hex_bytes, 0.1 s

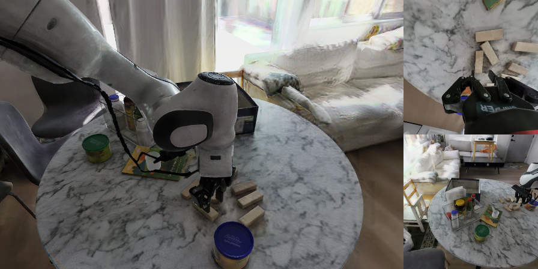R 29 518 436, 0 100 0, 72 0 69, 47. Camera 569, 0 57 82, 100 0 0

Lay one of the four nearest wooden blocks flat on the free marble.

8027F586A80080080078F
